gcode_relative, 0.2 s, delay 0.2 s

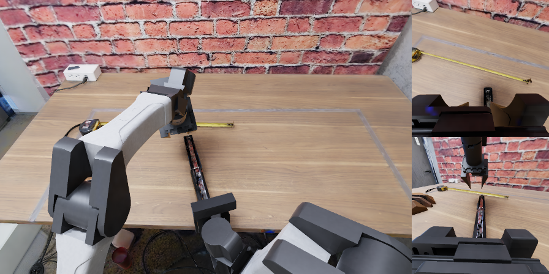R 347 42 9, 93 29 -22, 30 -96 1, 34. L 549 130 88, 62 15 -77, 28 -96 4, 53. Camera 26 22 624, 69 3 -72, 3 -100 -2

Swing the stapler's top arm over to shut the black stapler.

T1 G91 G1 X0.0 Y0.0 Z0.0 A0.0 B0.0 C0.0 S0.0
T2 G91 G1 X4.2 Y-2.6 Z-3.4 A0.1 B0.3 C0.3 S53.0
